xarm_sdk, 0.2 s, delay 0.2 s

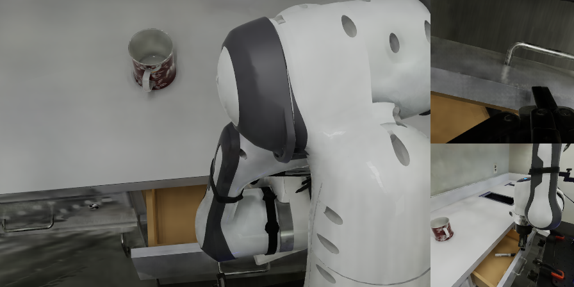R 293 -3 -27, -10 2 -99, -12 99 3, 1. Camera -46 164 1058, 46 -10 -88, -22 -98 0
arm.set_servo_cartesian([292.6, -3.1, -27.4, 178.4, -5.9, -173.0])
arm.set_gripper_position(5)

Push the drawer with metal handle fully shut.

arm.set_servo_cartesian([269.5, 0.1, -65.1, 179.4, -5.3, -183.4])
arm.set_gripper_position(0)
